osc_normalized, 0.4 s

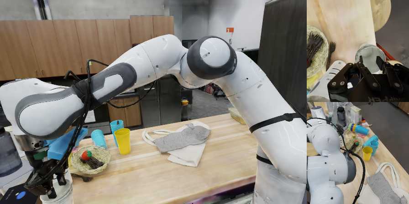R 667 -198 117, -2 1 -100, 29 96 0, 44. Camera 444 220 470, -26 -93 -27, -95 29 -8

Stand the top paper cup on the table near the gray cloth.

[0.000, -0.004, -0.063, 0.005, 0.000, 0.009, 0.02]
